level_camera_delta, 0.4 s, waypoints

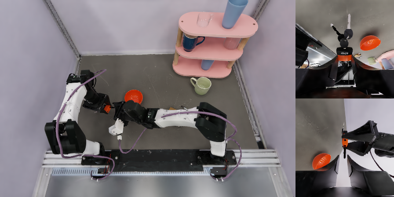R -189 777 389, -83 45 33, -43 -89 13, 28. L -247 793 387, 13 99 1, 34 -5 94, 42. Camera 949, -3 87 49, 100 4 0

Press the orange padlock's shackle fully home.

R489501504499501503499 L500500500500500500458
